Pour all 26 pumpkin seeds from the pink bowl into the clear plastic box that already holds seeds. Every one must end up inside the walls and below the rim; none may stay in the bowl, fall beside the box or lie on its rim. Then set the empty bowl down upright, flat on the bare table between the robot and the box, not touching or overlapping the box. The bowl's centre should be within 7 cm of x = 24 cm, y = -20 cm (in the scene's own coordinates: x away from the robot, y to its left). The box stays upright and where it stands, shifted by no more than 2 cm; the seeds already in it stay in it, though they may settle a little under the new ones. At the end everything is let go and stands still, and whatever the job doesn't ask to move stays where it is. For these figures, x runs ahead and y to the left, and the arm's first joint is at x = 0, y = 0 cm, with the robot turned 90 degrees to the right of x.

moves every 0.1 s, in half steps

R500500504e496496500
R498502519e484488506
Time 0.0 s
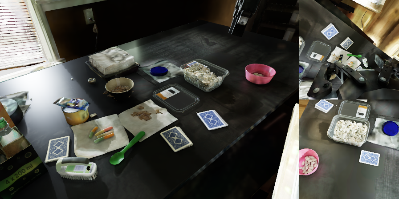C537 R546546364473594479474472408088e658464308

R500504541500496500500e464476513
R500508572498494499500e440460522
R503514606498492499500e413446535
R507524638498490499500e387434552
R515538663499488497500e364430568
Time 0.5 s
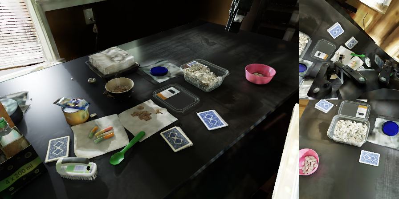C537 R548548376474594478478471407088e649458312

R528552684499488497500e348434587
R544568699500486496500e337442607
R565584710501486494500e334456625
R587598715501484492500e335474643
R610610712503484488500e343494655
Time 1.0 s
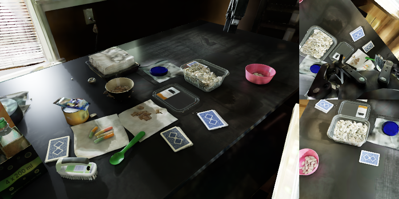C537 R560561410478595477484473405088e625450328

R633618704504482486500e352514663
R650624690502480486500e369532666
R657624671500480485500e386550665
R662618651500478485500e405562657
R658610630500478485500e421568645
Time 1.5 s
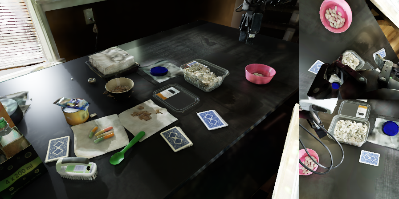C537 R591582439490596476491475404088e606455353

R647596608499480487500e438570626
R628582587498482488500e455566607
R602562567499484491500e467556584
R568540551500488496500e478542558
R533520536503492499500e486526533
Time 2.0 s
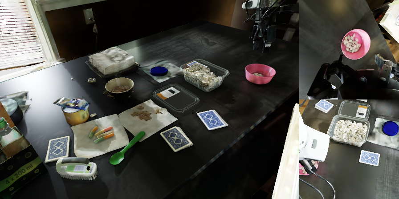C537 R613596450500596473498473404088e598464370

R511506526504494502500
R500498520
R497494516
R498496514
R499496513
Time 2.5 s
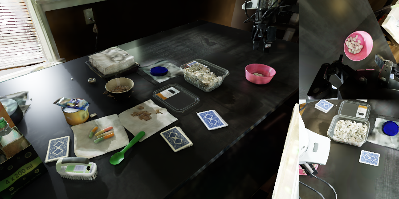C537 R613597452500596474500474404088e597466372

R500498511
R501500507
R500500504
R501502503
hold
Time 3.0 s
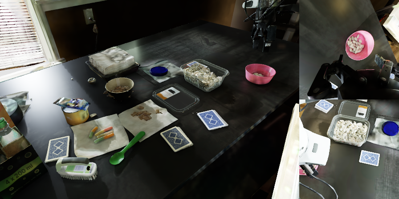C537 R613596453499597475500475403088e597466372

hold
hold
hold
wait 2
R502514505500500500460
R505530513500500500460
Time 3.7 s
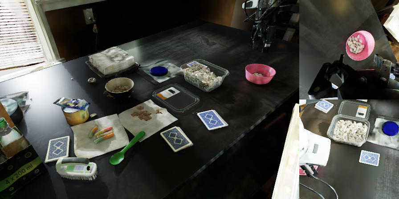C537 R613597454499597475500475403079e597467373

R507554520498500499460
R508570521498500499463
R508574521498500499473
R504558517498500499483
R501548513499500502492
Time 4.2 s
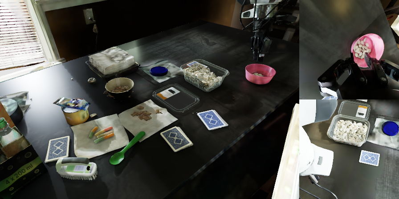C537 R615608456500597474500474403037e594473379

R495538511
R494534508
R496530505
R496526505
R496524505
